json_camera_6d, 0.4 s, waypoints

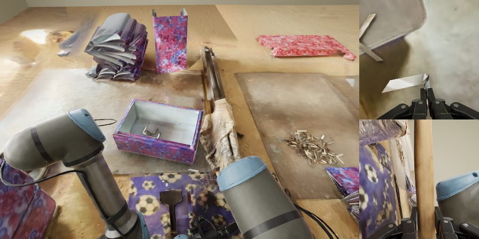R 249 432 780, 91 -30 28, 7 -55 -83, 28. L -505 188 1146, 0 68 73, 32 -69 64, 6. Camera 1005, 0 -68 -73
{"right": {"position": [0.249, 0.432, 0.780], "rotation": [-0.408, -0.775, 0.483, 0.071, -0.555, -0.829], "gripper": 0.028}, "left": {"position": [-0.505, 0.188, 1.146], "rotation": [-0.946, -0.235, 0.223, 0.324, -0.694, 0.643], "gripper": 0.006}}

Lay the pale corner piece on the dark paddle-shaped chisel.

{"right": {"position": [0.249, 0.432, 0.780], "rotation": [-0.406, -0.775, 0.484, 0.071, -0.554, -0.829], "gripper": 0.000}, "left": {"position": [-0.506, 0.180, 1.138], "rotation": [-0.946, -0.234, 0.224, 0.324, -0.692, 0.646], "gripper": 0.000}}
